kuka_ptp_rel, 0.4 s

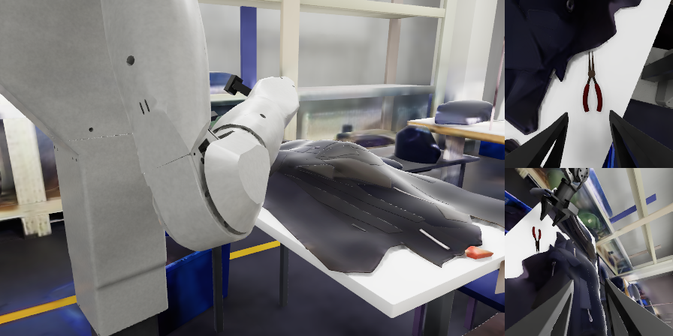R joints 12 -33 21 126 31 11 32, 411 -2 252, 46 86 -19, 54 -10 84, 39. L joints -11 45 -5 -108 -15 23 70, 434 300 77, 17 -46 -87, -97 -25 -6, 51. Camera -253 -776 359, 62 74 -26, 77 -64 0

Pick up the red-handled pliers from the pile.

R: GRIP(40.0)
L: PTP_REL {A1 1.09, A2 -1.60, A3 -2.10, A4 2.37, A5 -0.34, A6 -0.26, A7 -0.28}
L: GRIP(52.3)
